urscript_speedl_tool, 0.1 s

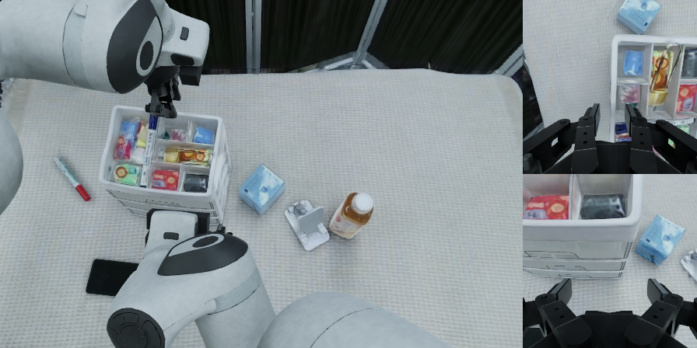R -116 720 167, 5 83 56, 100 0 -8, 85. L -158 606 374, 0 100 0, -11 0 -99, 30. Camera 884, 1 93 36, 100 -1 0

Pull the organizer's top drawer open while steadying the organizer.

speedl(in_tool([0.004, 0.002, 0.014, 0.01, -0.04, 0.03]), a=5) # right
rq_move(0) # right
speedl(in_tool([0.000, 0.000, 0.000, 0.00, 0.00, 0.00]), a=5) # left
rq_move(164) # left
